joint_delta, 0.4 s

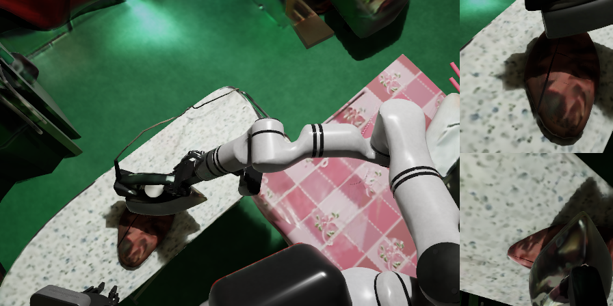R joints 57 94 -133 -86 -114 -47 11, 373 63 186, 24 59 -77, -82 55 17, 26. L joints 27 -100 81 116 118 77 -131, 214 296 117, 39 -31 -87, -62 -78 0, 26. Camera 119 26 1038, 29 -13 -95, -41 -91 0

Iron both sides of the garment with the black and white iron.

R537530492523498507471474 L500500500500500500500499
